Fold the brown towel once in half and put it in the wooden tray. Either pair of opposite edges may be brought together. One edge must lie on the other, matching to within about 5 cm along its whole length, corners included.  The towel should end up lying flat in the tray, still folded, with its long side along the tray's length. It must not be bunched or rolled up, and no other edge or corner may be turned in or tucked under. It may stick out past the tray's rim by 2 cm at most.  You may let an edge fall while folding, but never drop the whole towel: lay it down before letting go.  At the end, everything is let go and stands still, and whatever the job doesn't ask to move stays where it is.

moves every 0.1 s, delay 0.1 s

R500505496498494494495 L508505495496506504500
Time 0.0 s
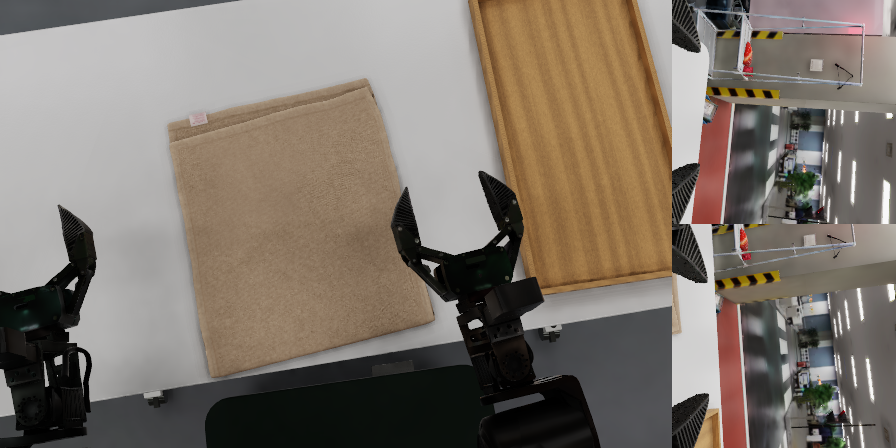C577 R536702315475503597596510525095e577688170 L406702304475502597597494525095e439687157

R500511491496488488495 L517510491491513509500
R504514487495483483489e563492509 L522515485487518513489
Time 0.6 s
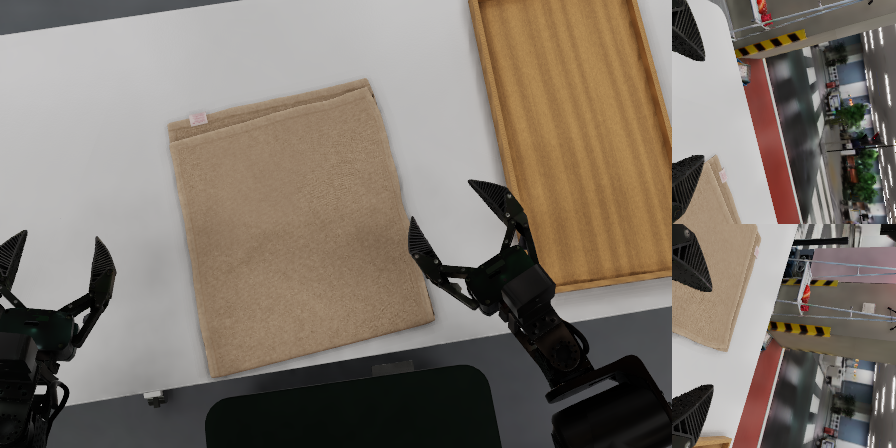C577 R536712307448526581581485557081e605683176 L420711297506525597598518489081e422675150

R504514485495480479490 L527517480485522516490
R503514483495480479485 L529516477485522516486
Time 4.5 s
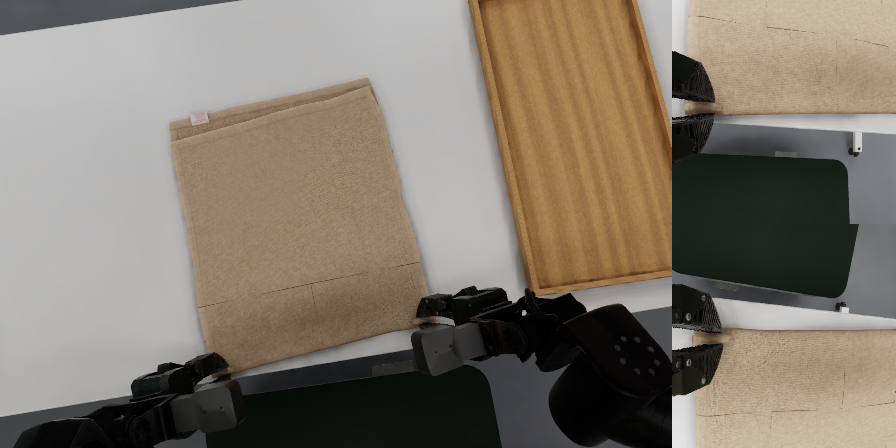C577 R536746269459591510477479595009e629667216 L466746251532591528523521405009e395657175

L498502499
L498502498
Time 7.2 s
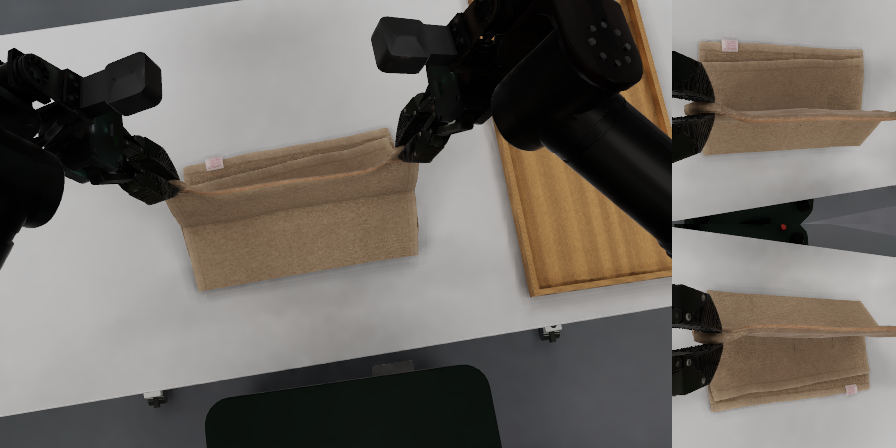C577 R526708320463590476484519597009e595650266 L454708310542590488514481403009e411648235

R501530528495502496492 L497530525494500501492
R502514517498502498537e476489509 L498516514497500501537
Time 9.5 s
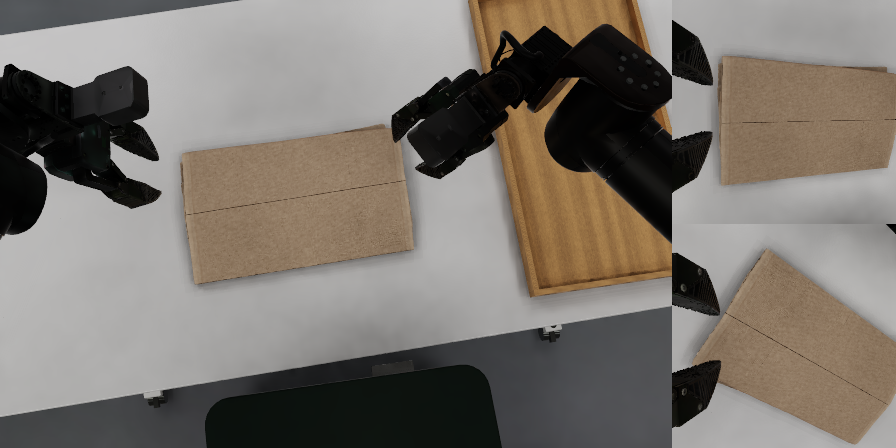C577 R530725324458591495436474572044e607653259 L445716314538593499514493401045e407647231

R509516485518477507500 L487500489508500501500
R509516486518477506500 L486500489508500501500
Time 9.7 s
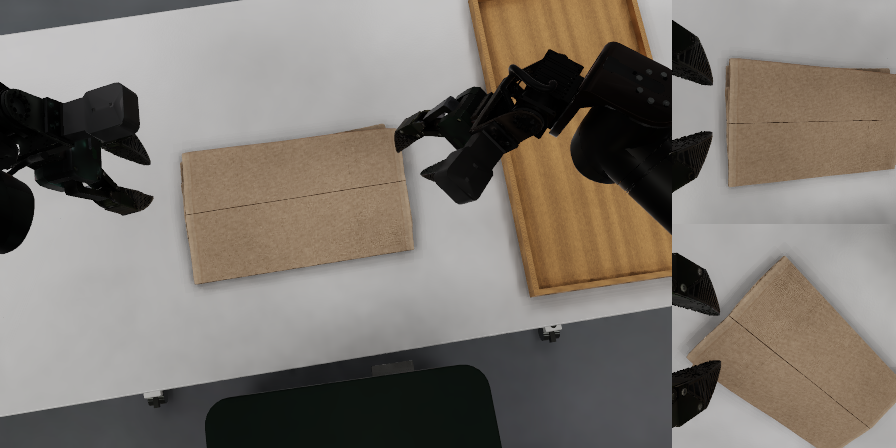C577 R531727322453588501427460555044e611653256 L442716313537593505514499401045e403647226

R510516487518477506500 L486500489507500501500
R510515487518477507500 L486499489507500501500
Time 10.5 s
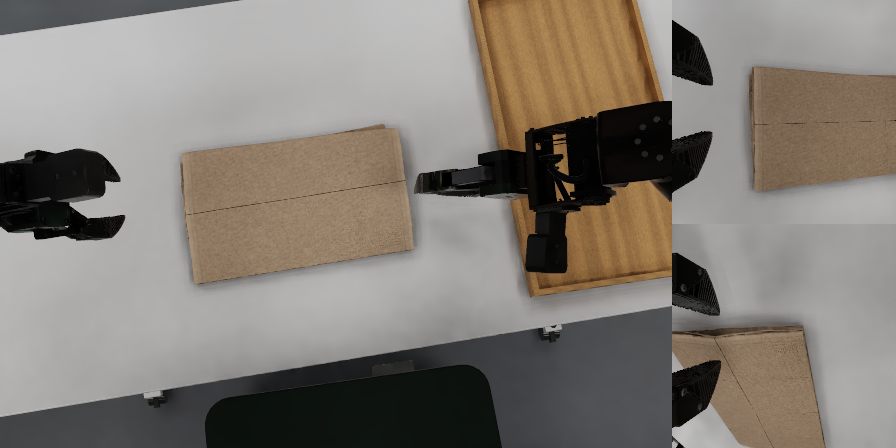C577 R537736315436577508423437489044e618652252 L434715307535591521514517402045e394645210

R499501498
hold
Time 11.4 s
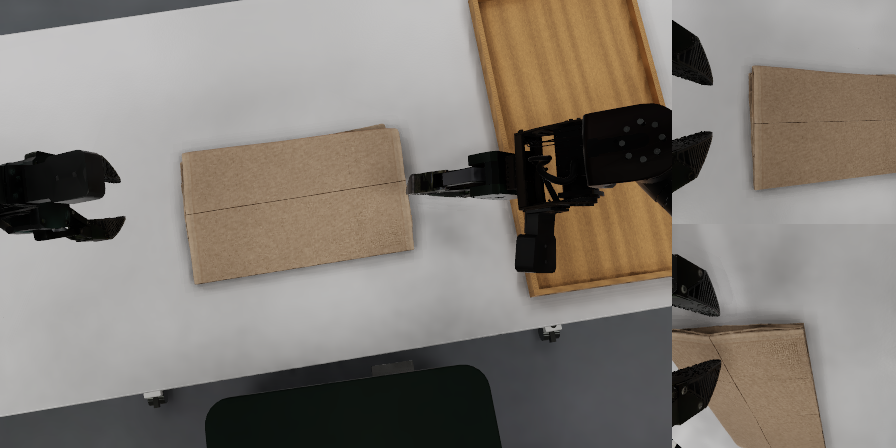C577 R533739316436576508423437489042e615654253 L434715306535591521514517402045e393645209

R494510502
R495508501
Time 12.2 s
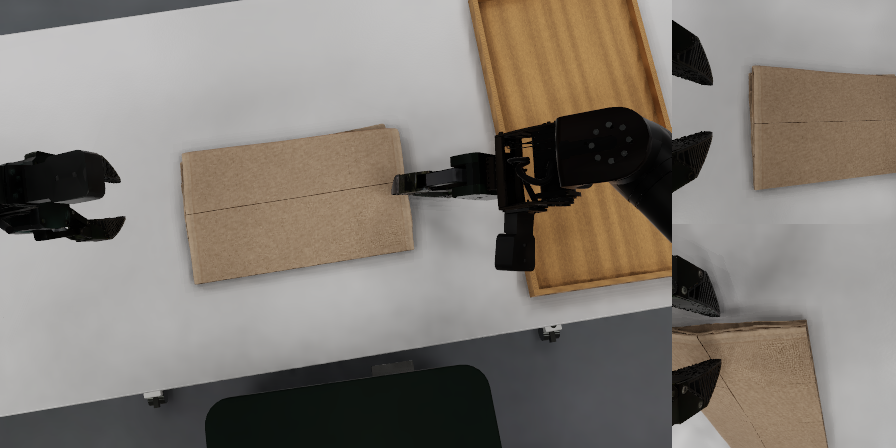C577 R529744317435576508424436489037e611657255 L434715306535591521514517402045e393645209

R501506498500499499468
R501503498500500499486
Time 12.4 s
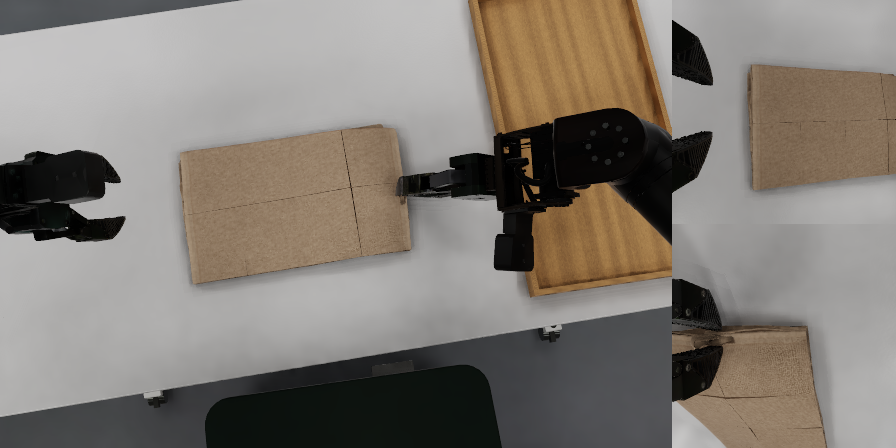C577 R529745317436576508424437489015e610657255 L434715306535591521514517402045e393645209

R501503498500500500486
R501503498499500500486
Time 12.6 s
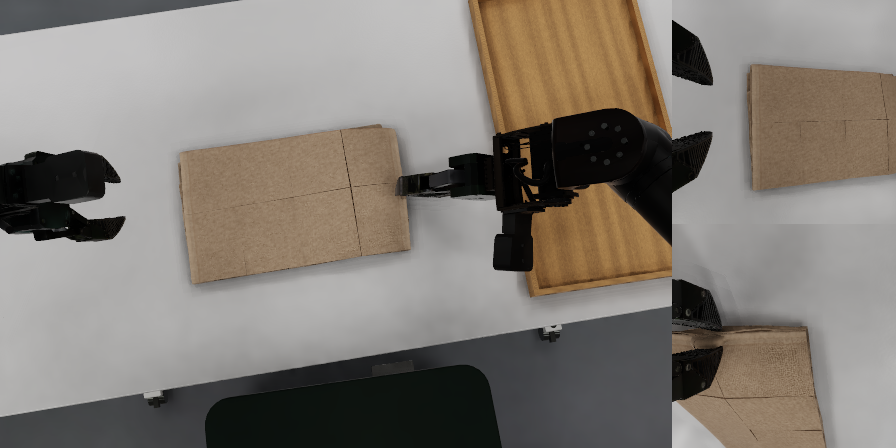C577 R529745317436576509424437489015e610657255 L434715306535591521514517402045e393645209

R501503498
R502502498
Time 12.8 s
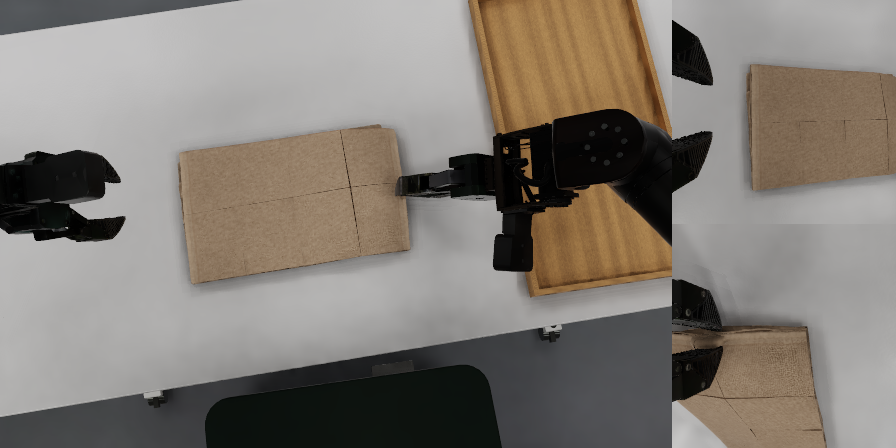C577 R529745317435576508424436489015e610657255 L434715306535591521514517402045e393645209

R502502498
R501502499
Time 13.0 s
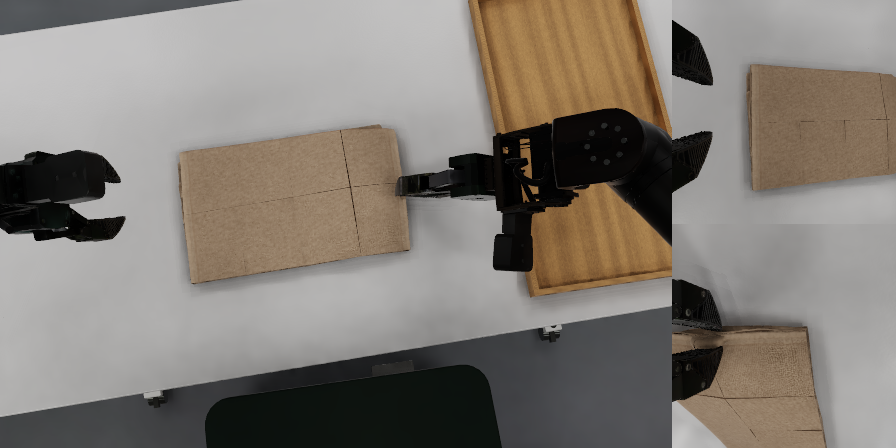C577 R529745317435576508424436489015e610657255 L434715306535591521514517402045e393645209

R501502499
R501501499
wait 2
R501484499
R501466499
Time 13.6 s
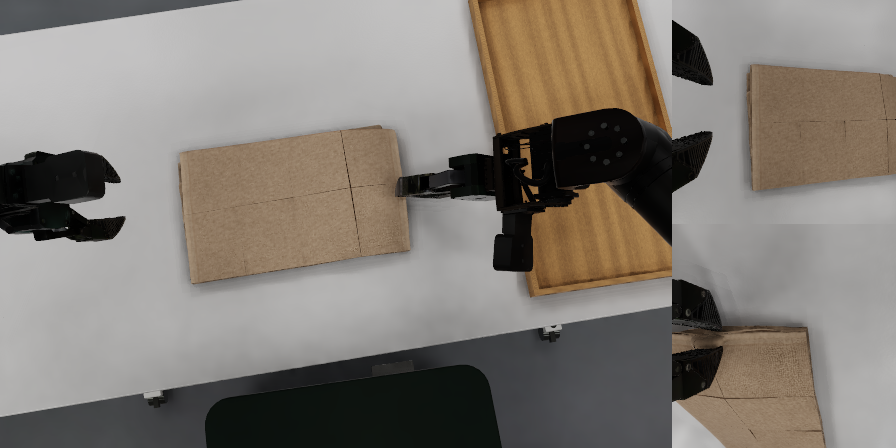C577 R529745316436577508423437489015e611656255 L434715306535591521514517402045e393645209

R497447504
R493437507502500502490
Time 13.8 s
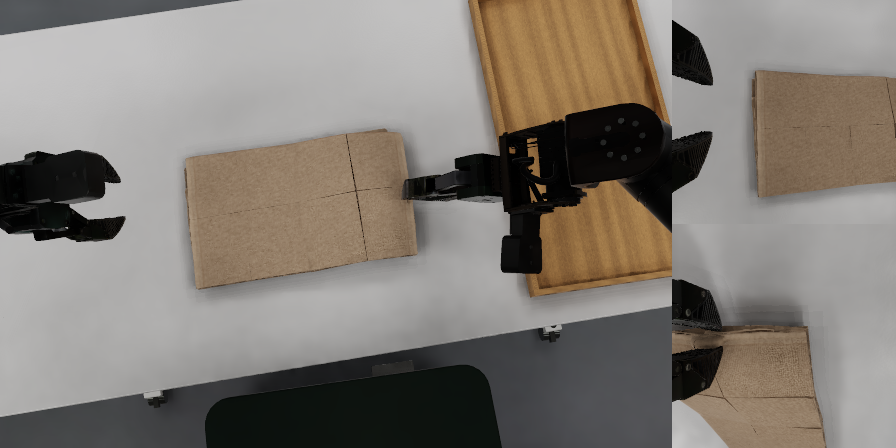C577 R531739315438578506422438490015e614654254 L434715306535591521514517402045e393645209

R495458506502500502490
R495481505502500502490
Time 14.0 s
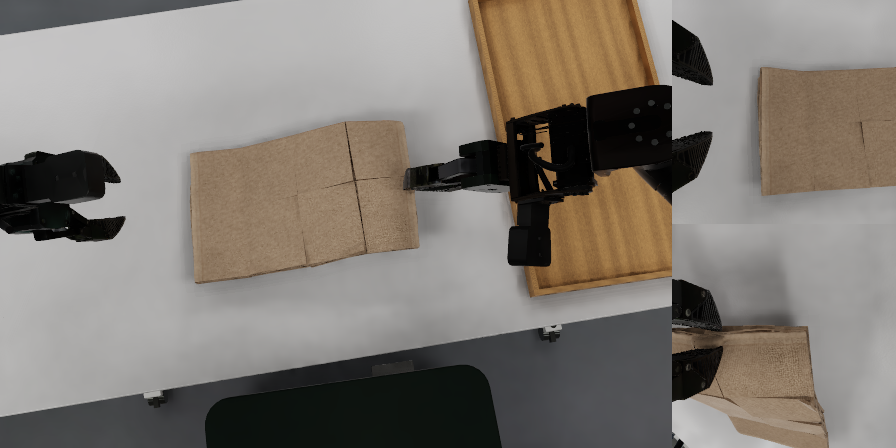C577 R530729316437578507422438490015e616651254 L434715306535591521514517402045e393645209

R496494502
R496494502
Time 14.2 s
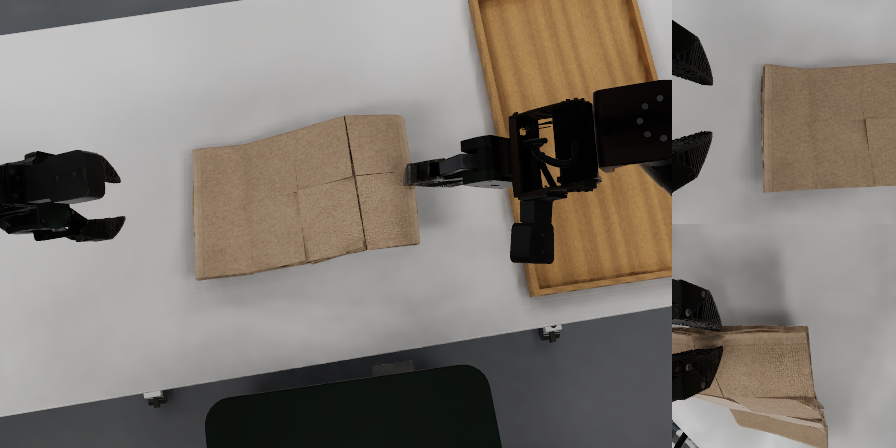C577 R530727316437577507422438489015e617650254 L434715306535591521514517402045e393645209

R497494503
R497494503
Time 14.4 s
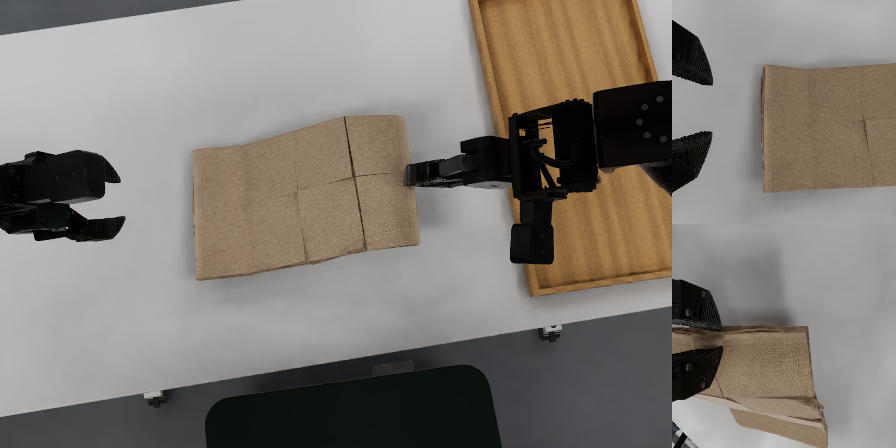C577 R530727316437577507422438489015e617650254 L434715306535591521514517402045e393645209

R497495503
R498496502
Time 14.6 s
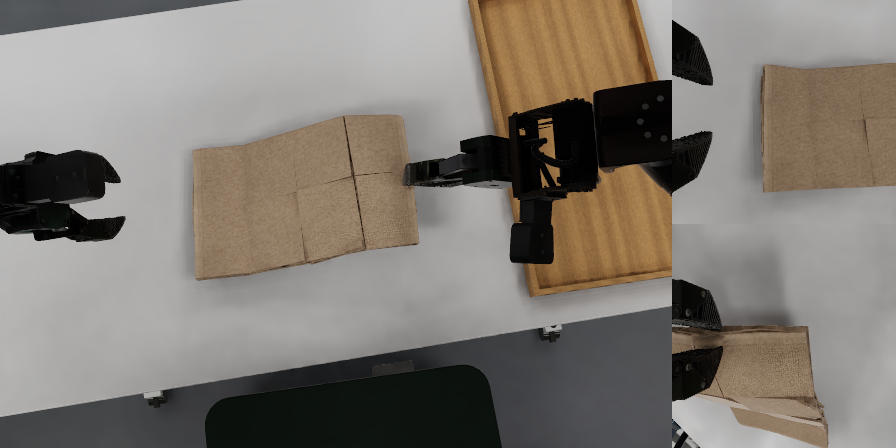C577 R530727316437577508423438489015e617650254 L434715306535591521514517402045e393645209

R499498501
R499498501
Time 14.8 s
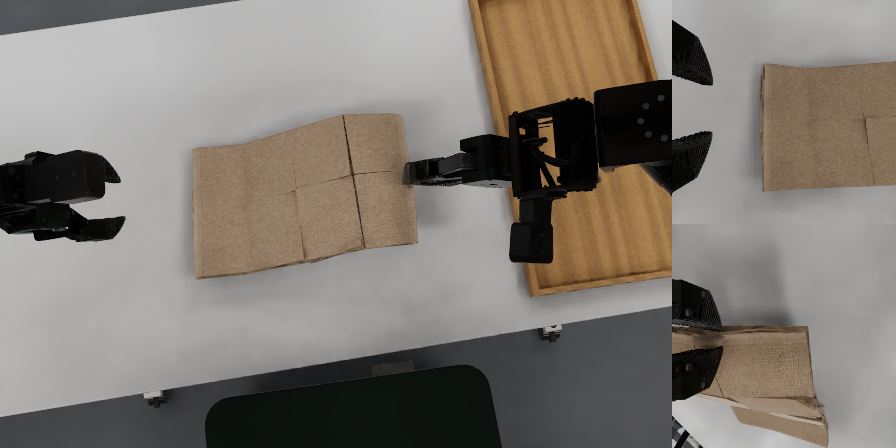C577 R529726316436577508423437489015e617650254 L434715306535591521514517402045e393645209

hold
hold
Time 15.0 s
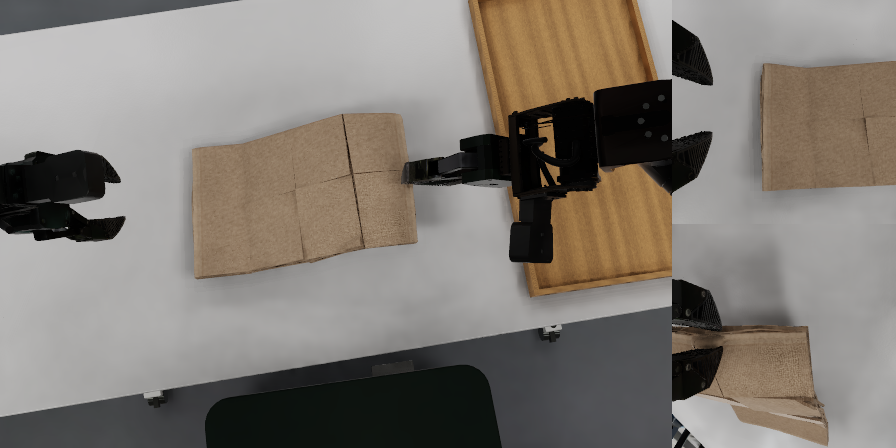C577 R529726316436577508423437489014e617650254 L434715306535591521514517402045e393645209

hold
hold
R505483503500507497490
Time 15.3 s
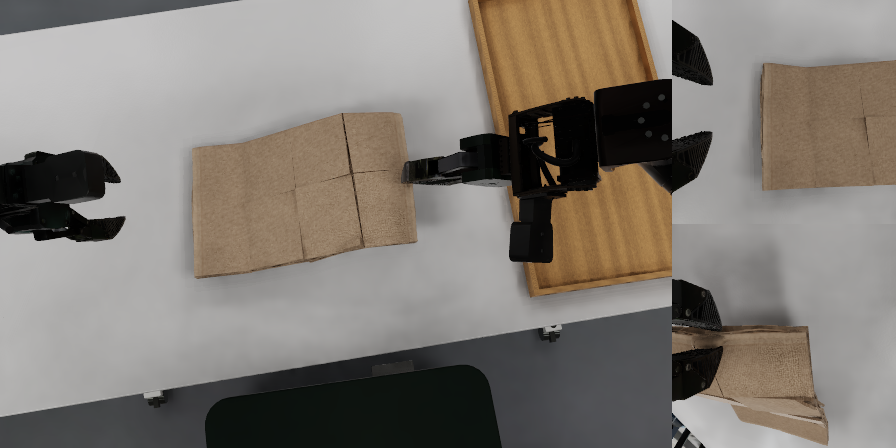C577 R529726316436577508423437489014e617650254 L434715306535591521514517402045e393645209

R510465506500514495490
R513447508500518494490
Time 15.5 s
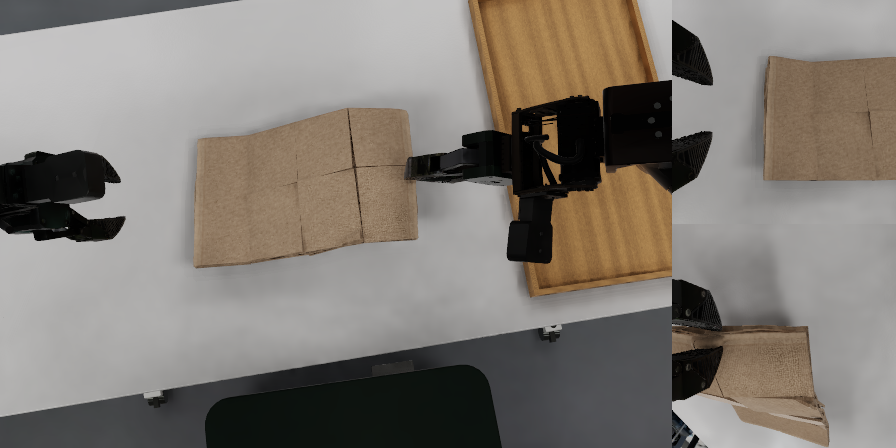C577 R531721318440579513420440496014e620649252 L434715306535591521514517402045e393645209

R514442507500521492490
R518442510500523493490
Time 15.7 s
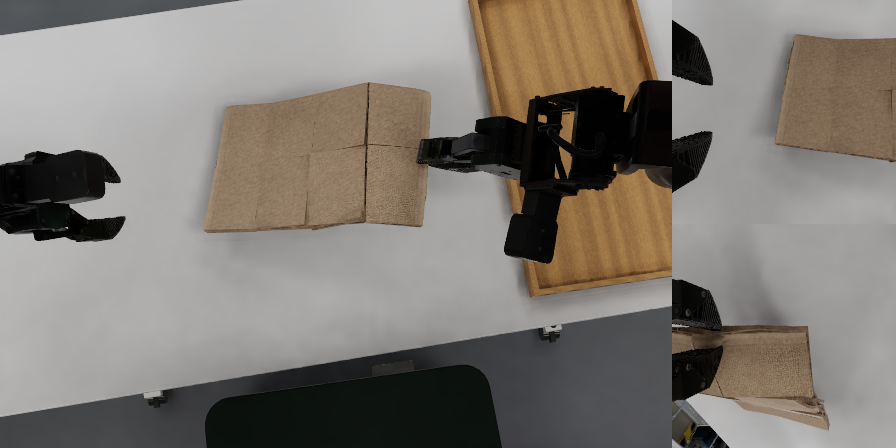C577 R535711320447582521417444509014e625645249 L434715306535591521514517402045e393645209

R521445512500523494490
R528452517499523496490
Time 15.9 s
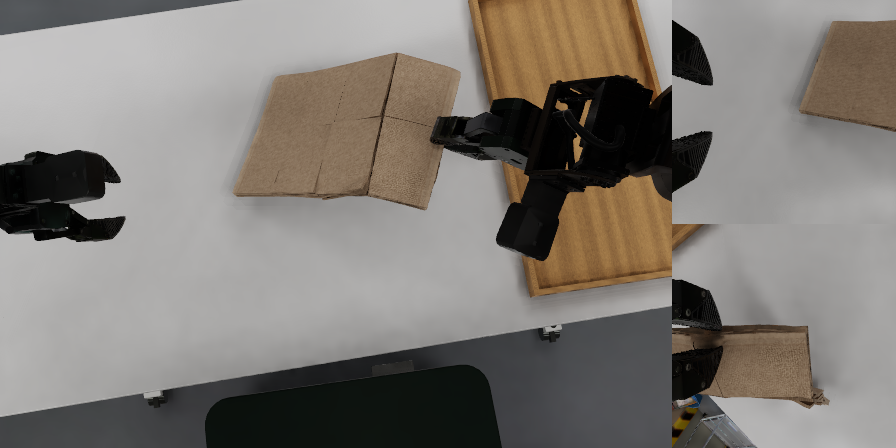C577 R539700323456585529417449524014e629642246 L434715306535591521514517402045e393645209

R530454519500524497490
R537461523500525497490
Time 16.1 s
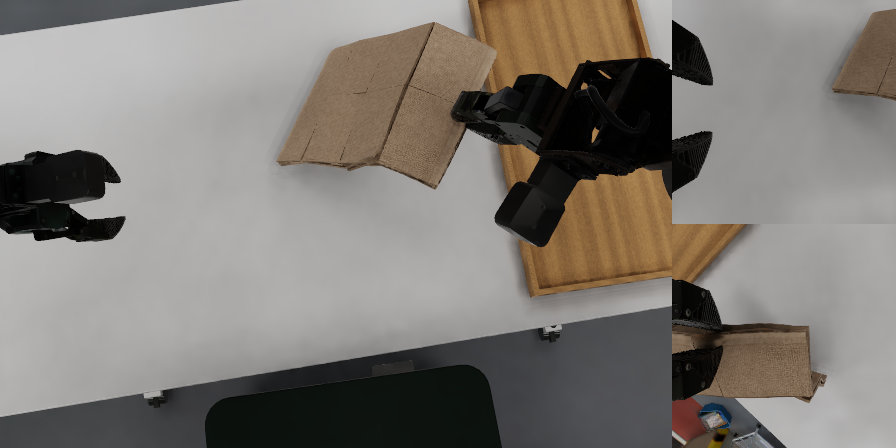C577 R545690327464586535421452538014e631639245 L434715306535591521514517402045e393645209

R536464523500524498490e500497501
R540473525500525499490e498501503
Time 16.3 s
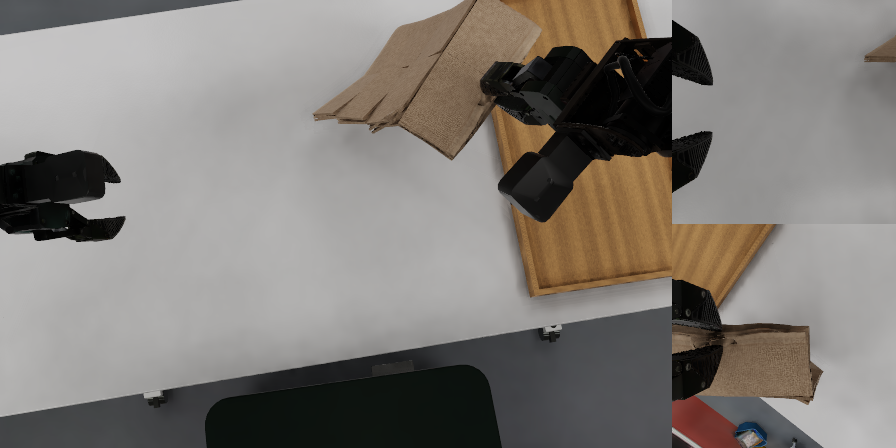C577 R553683331473587541429453552014e631637245 L434715306535591521514517402045e393645209

R540479526500525500490
R543490526499525499490
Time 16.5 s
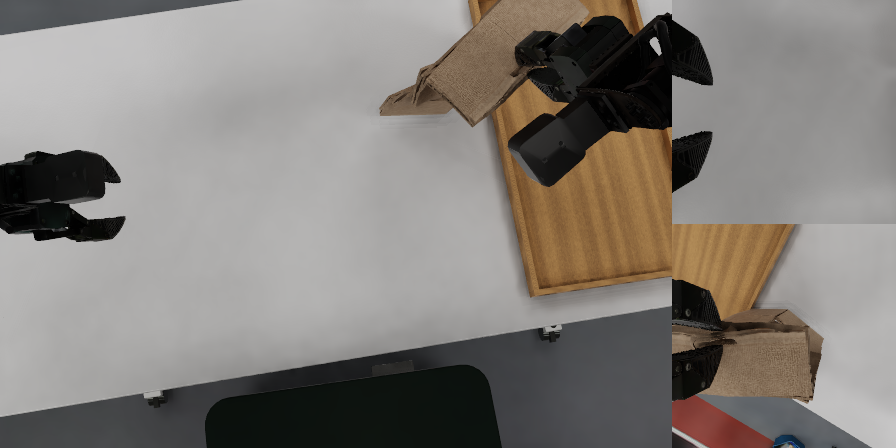C577 R562677336481588544439454565014e631637246 L434715306535591521514517402045e393645209

R546494529500526499490
R548502528500526500490
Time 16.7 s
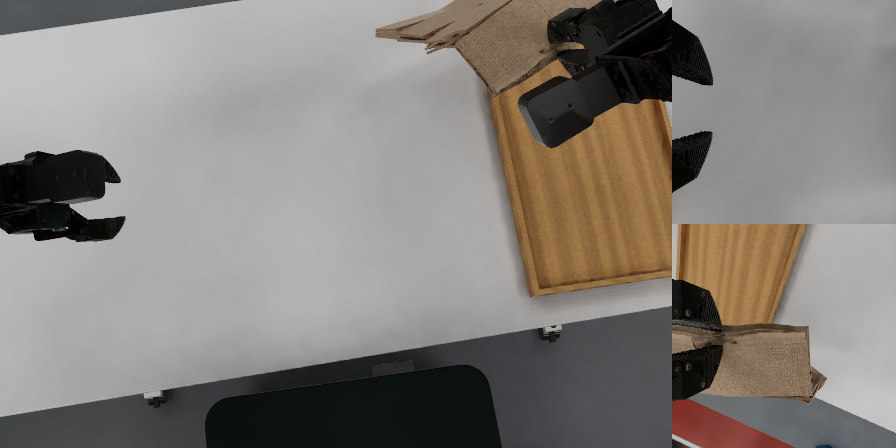C577 R571675342490588547452455575014e630637247 L434715306535591521514517402045e393645209

R548509526500525500490
R547521510500523500490
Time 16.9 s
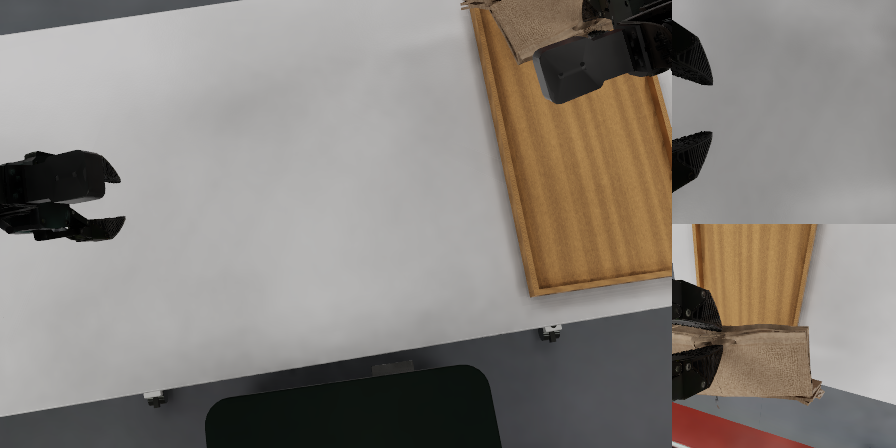C577 R580676348499588548467454582014e629638248 L434715306535591521514517402045e393645209

R543529495500521500490
R528537473499512499490
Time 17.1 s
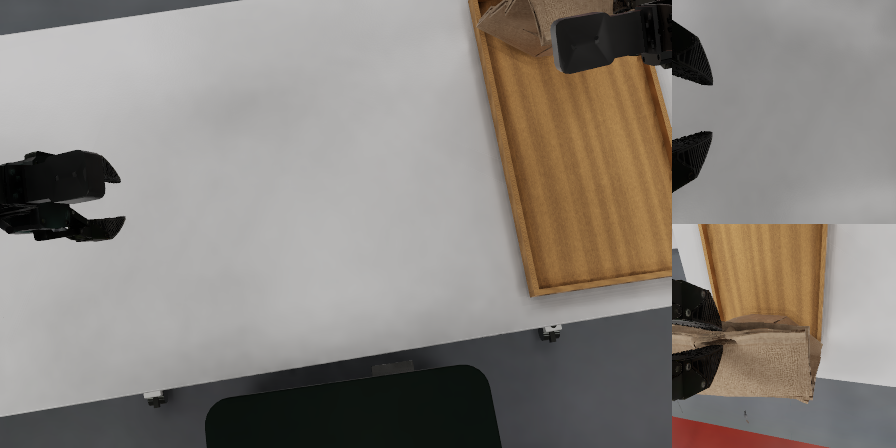C577 R590679350506587548482453587014e629639248 L434715306535591521514517402045e393645209

R514540459499503499490
R507545452
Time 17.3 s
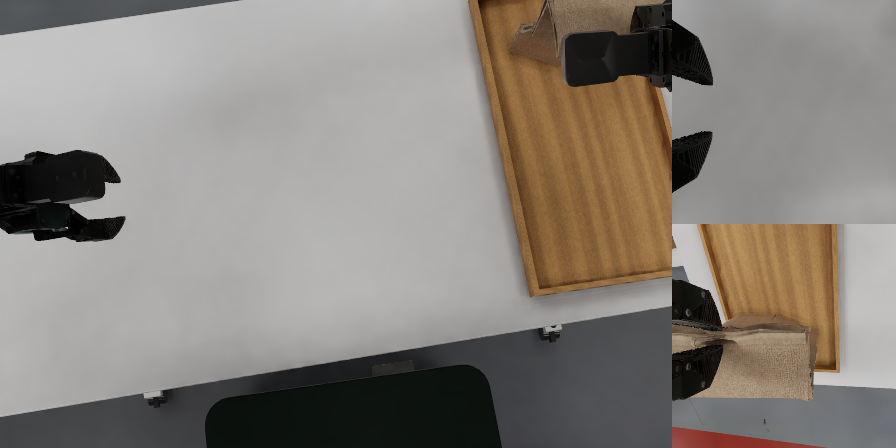C577 R595686344510587548488453587014e632640243 L434715306535591521514517402045e393645209

R505542455
R504542458
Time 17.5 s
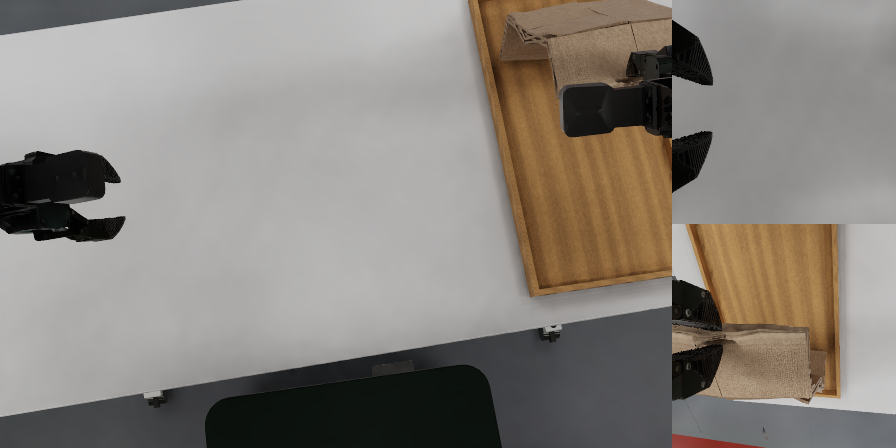C577 R597695335510587548487453588014e636639236 L434715306535591521514517402045e393645209

R504543460
R504543461
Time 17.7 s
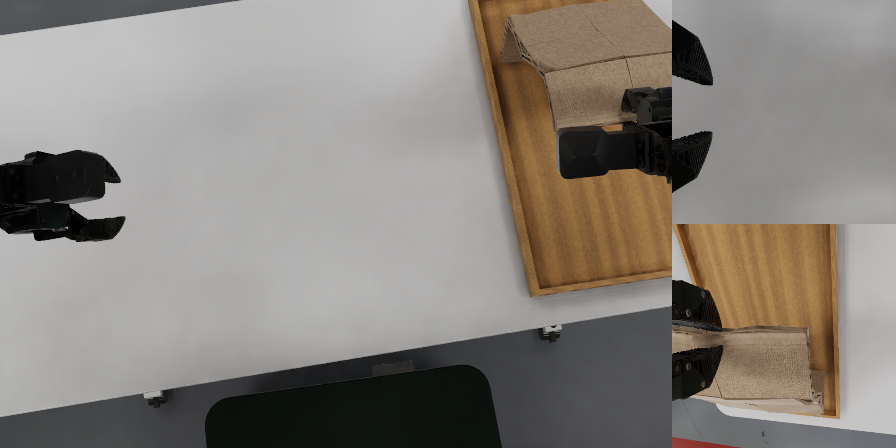C577 R598703328510587548487453587014e639638231 L434715306535591521514517402045e393645209

R504544462
R504545464497500499490e504504485
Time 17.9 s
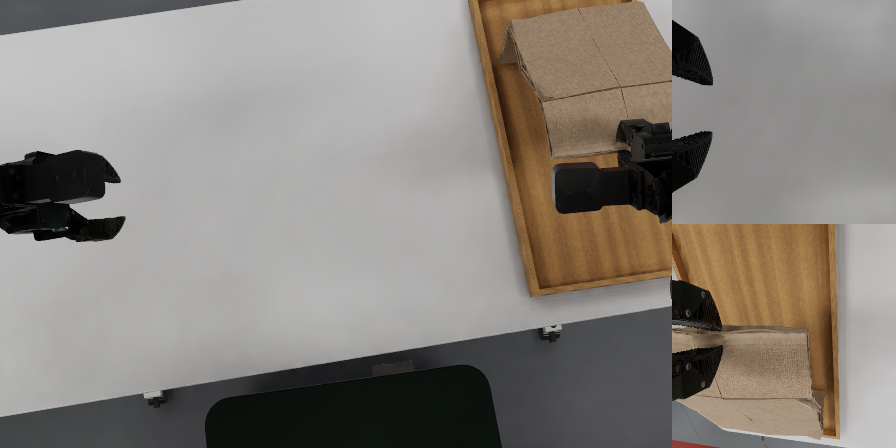C577 R599710321510587549487453587014e641637228 L434715306535591521514517402045e393645209

R504544466497500499490
R503540472498500500490
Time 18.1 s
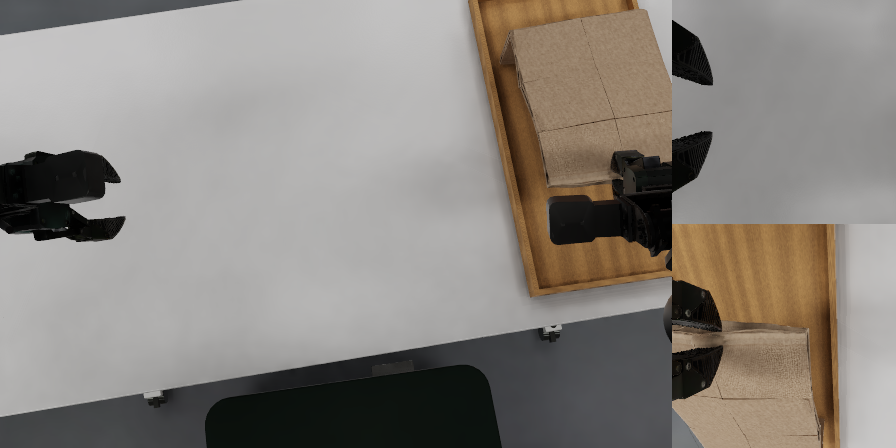C577 R600719314511588547487454588014e642637225 L434715306535591521514517402045e393645209

R503539474497500500490
R504540475496500499490
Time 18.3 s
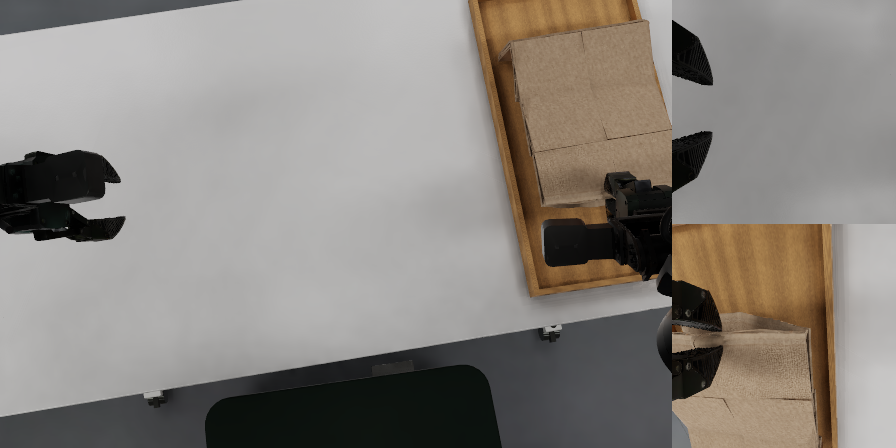C577 R600726309510588547487455588013e642639223 L434715306535591521514517402045e393645209

R504541475496500499490
R503534481497500499490
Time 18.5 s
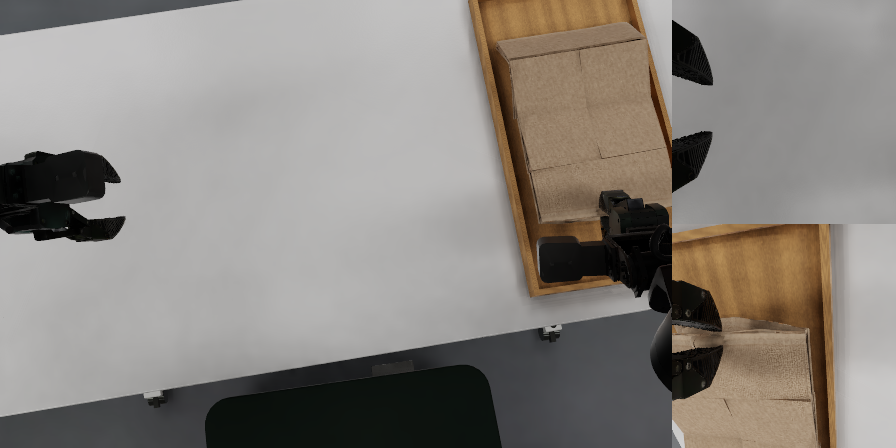C577 R601734305511589545487457589013e642641222 L434715306535591521514517402045e393645209

R503526485
R501513492
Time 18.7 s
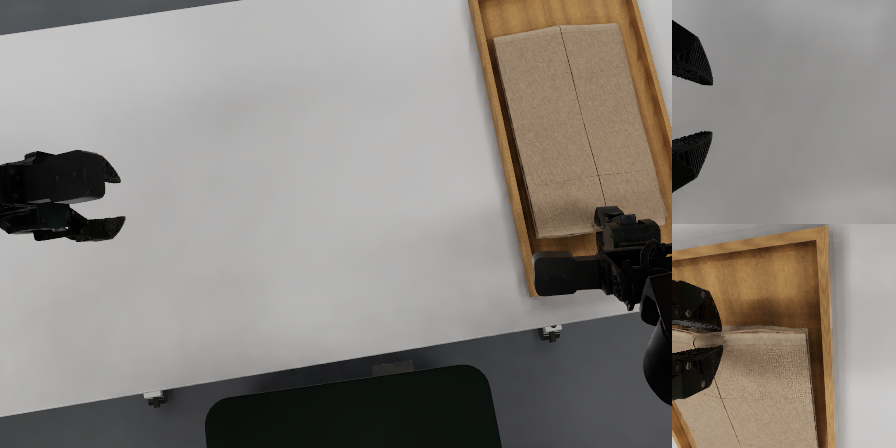C577 R601740302511589543487458590013e641643221 L434715306535591521514517402045e393645209

R501506495
R500503498
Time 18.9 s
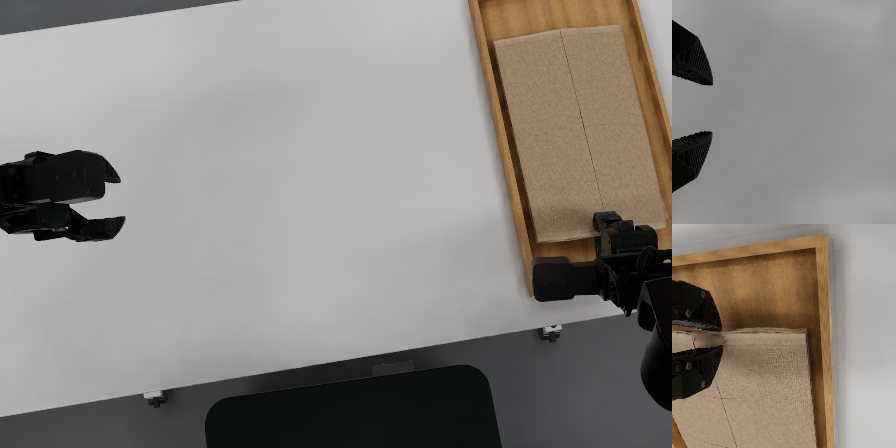C577 R601741301511589543487458590013e641644221 L434715306535591521514517402045e393645209

R500503498
R500502498
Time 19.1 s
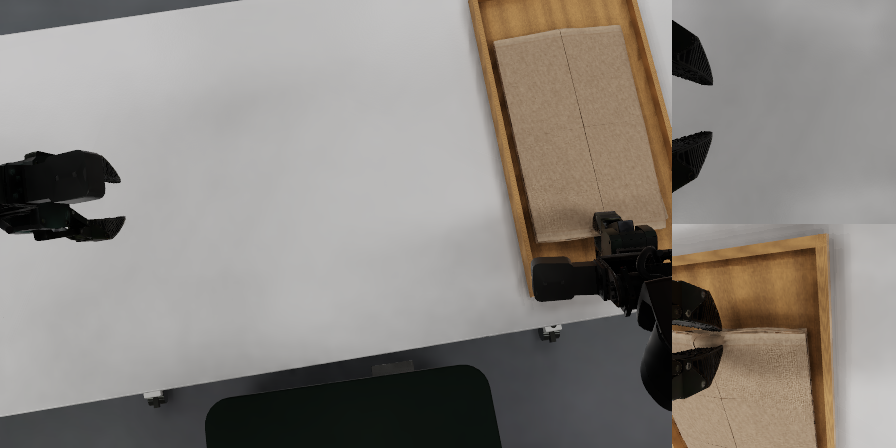C577 R601742301511589543487458590013e641644221 L434715306535591521514517402045e393645209

R500502498
R500502498
R500502498
R500502498
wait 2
R500500499499500500528
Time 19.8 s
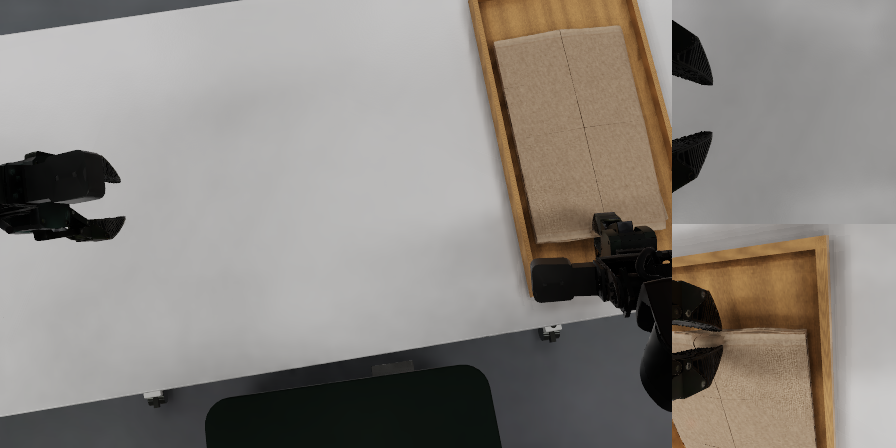C577 R601742300511589543487458590013e641644221 L434715306535591521514517402045e393645209

R500500500499500500528
R500499502500500500524
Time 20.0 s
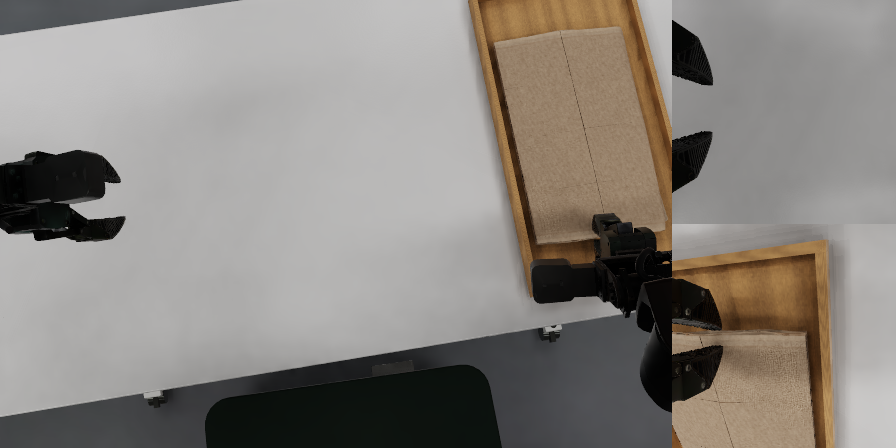C577 R601742300511590542487459590022e641644221 L434715306535591521514517402045e393645209

R500498502501500500510
R500499502
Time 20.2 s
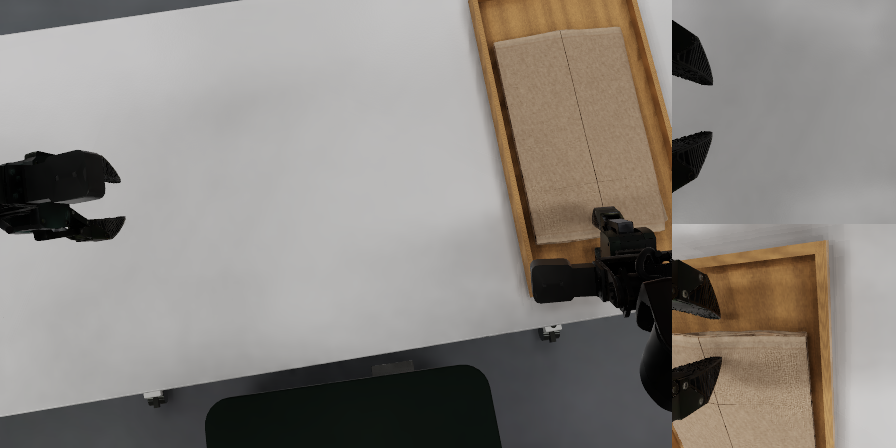C577 R601742300511590542487459590038e641644221 L434715306535591521514517402045e393645209

hold
hold
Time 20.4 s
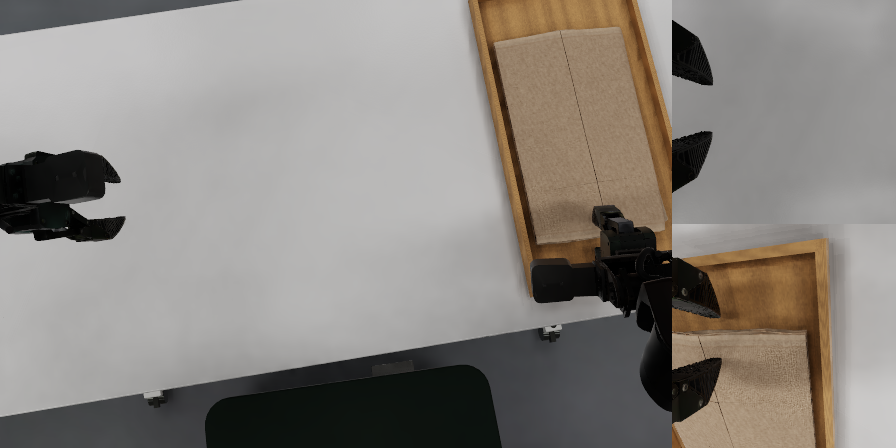C577 R601742300511590542487459590039e641644221 L434715306535591521514517402045e393645209

hold
R501478493500500500511
R502457485500500500511
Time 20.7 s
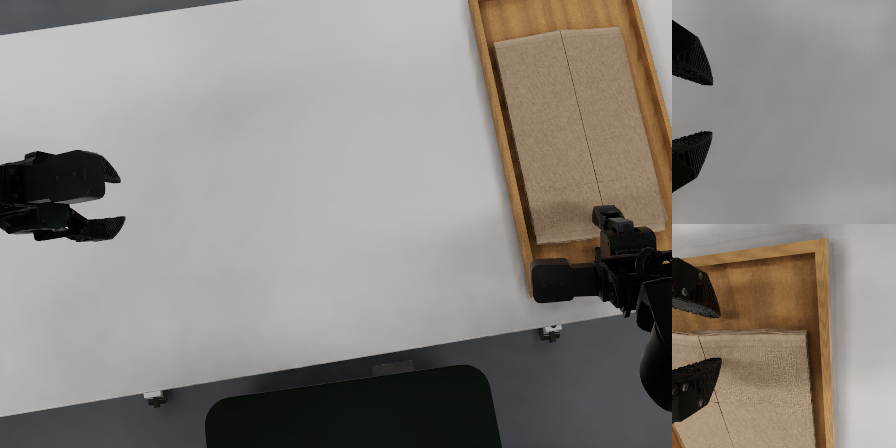C577 R602741299512590542487459590040e642642221 L434715306535591521514517402045e393645209

R501445484501499500519
R500446483500499501514
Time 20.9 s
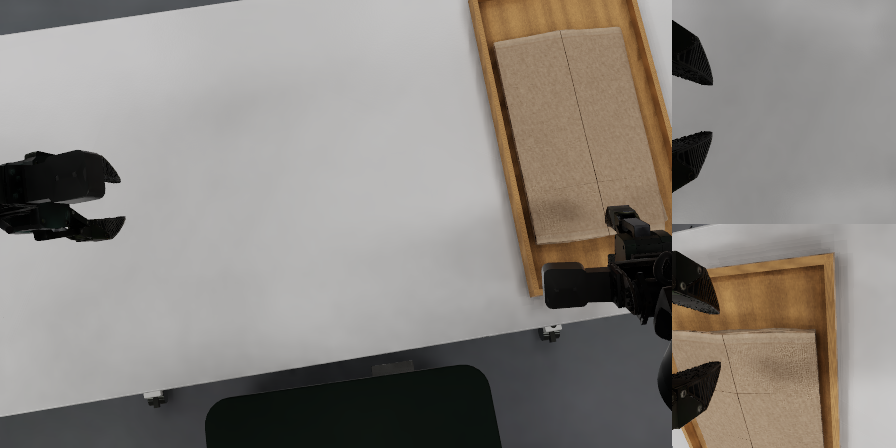C577 R603732296512590542487460591048e644633220 L434715306535591521514517402045e393645209

R499467491500499500509
R499487501
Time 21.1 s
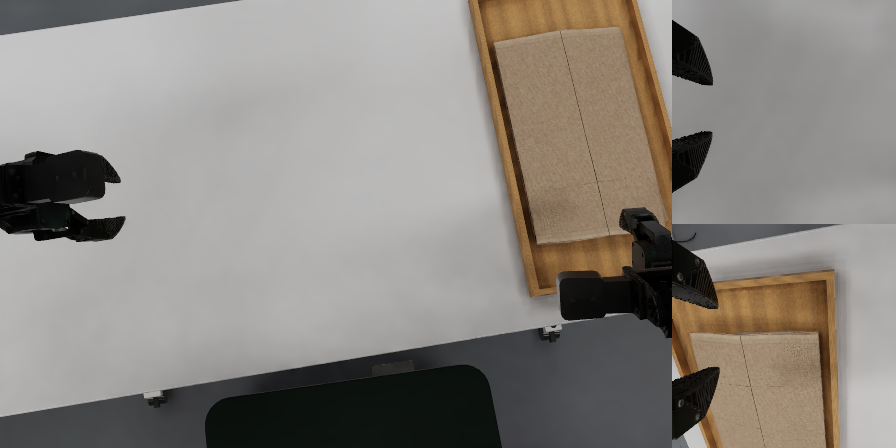C577 R603723293511590541487460591057e646624220 L434715306535591521514517402045e393645209

R498501499
hold
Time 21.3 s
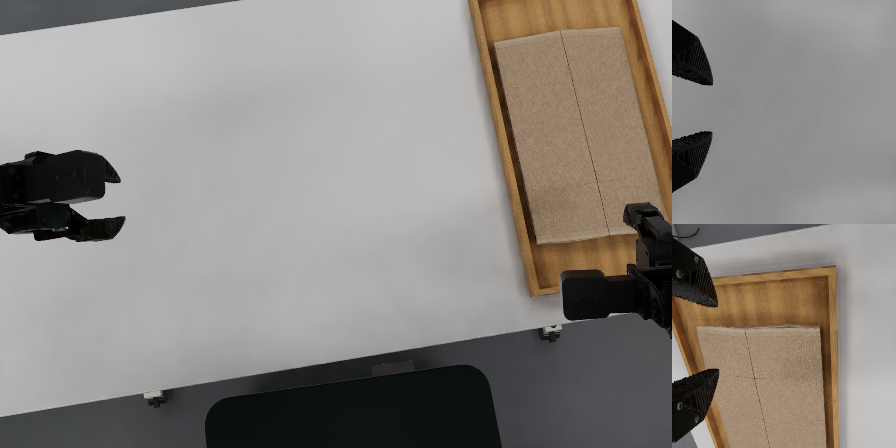C577 R603721293511590542486459590059e646622220 L434715306535591521514517402045e393645209

hold
hold
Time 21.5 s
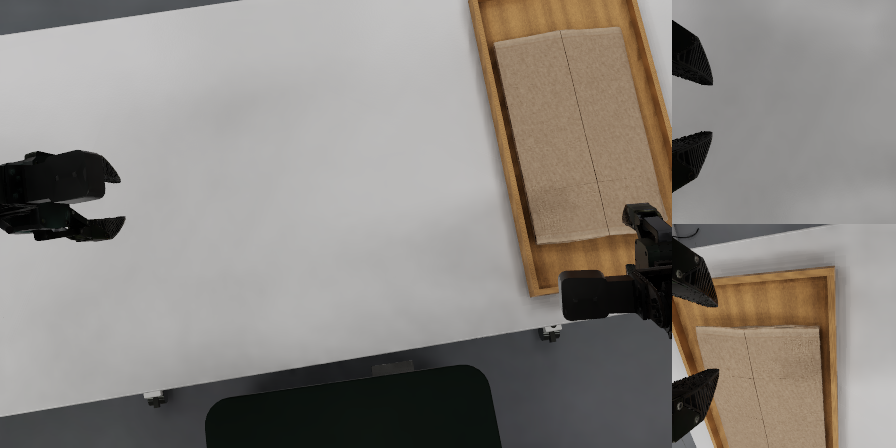C577 R603721293511590542486460590059e646622220 L434715306535591521514517402045e393645209

hold
hold
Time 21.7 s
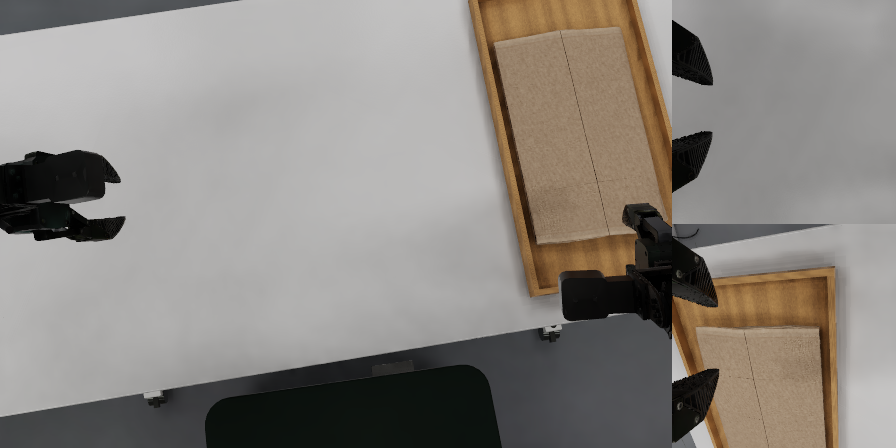C577 R603721293511590542486460590059e646622220 L434715306535591521514517402045e393645209

hold
hold
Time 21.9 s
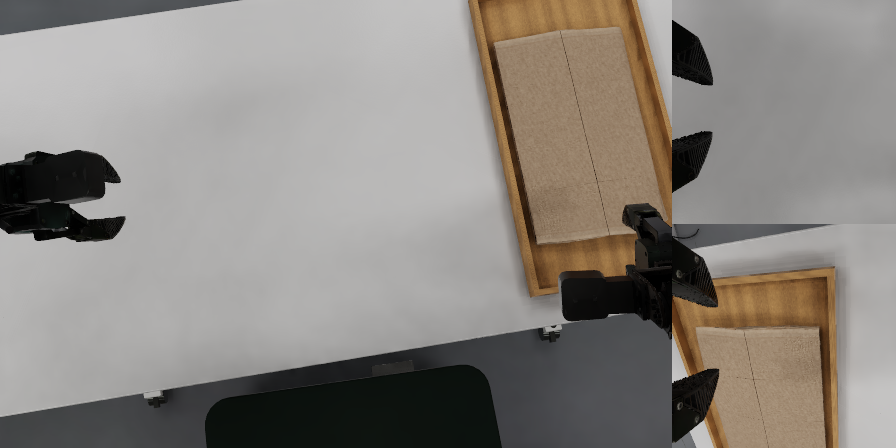C577 R603721293511590542486460590059e646622220 L434715306535591521514517402045e393645209

hold
hold
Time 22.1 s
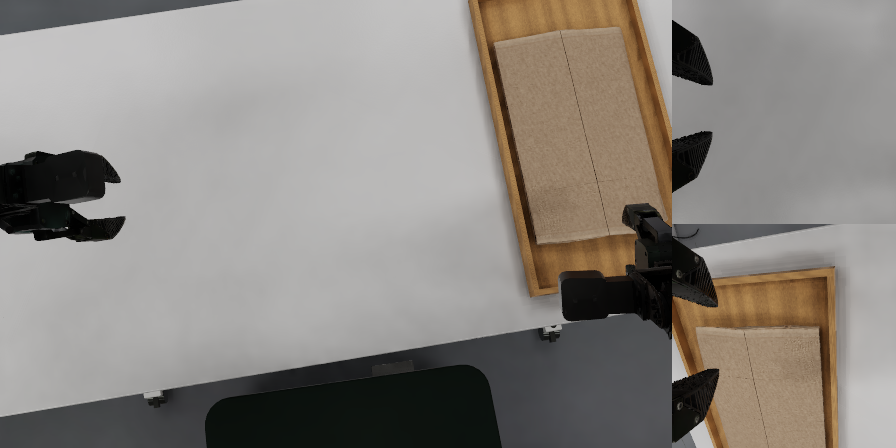C577 R603721293511590542486460590059e646622220 L434715306535591521514517402045e393645209

hold
hold
